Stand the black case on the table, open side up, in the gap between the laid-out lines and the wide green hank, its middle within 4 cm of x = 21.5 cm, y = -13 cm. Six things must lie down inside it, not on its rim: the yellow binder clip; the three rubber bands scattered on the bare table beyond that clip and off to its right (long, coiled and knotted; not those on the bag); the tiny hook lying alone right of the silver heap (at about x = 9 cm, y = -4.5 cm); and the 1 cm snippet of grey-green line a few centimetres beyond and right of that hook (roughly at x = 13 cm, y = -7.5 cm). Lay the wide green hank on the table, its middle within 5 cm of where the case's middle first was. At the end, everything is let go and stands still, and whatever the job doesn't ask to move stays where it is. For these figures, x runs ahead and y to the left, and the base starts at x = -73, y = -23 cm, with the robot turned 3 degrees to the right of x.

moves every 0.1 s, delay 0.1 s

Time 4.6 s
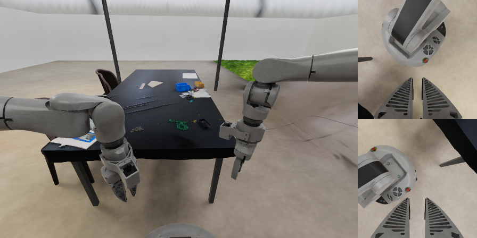C529 R560620355500600499561501579039e613516310 L456623332500600500427500431022e387508292 E500530

B522504502
B522504502
B522504502
B522503502
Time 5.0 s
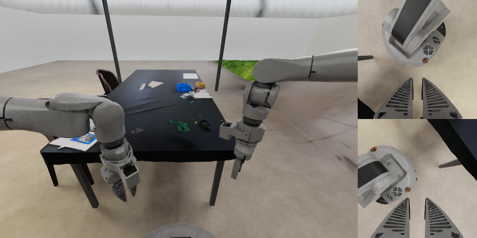C530 R562622353500600499559501580039e615518309 L458626327500600500429500430022e390510286 E500530

B522503502
B522503501
B522503501
B521504502
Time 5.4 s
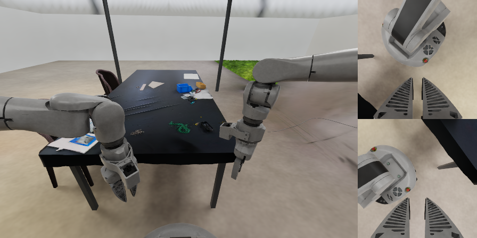C529 R558618352500600499560501580039e611514309 L454621328500600500429500430022e386505287 E500530

B521504502
B521504502
B522503502
B522503502
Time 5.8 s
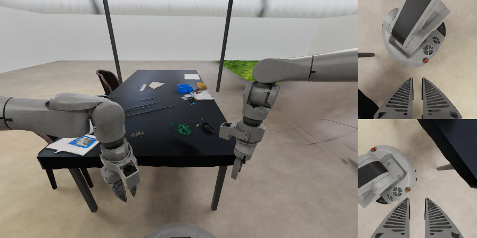C530 R559622352500600499560501580039e612518308 L455625328500600500428500430022e386510287 E500530

B522503502
B522503501
B522504501
B522504502
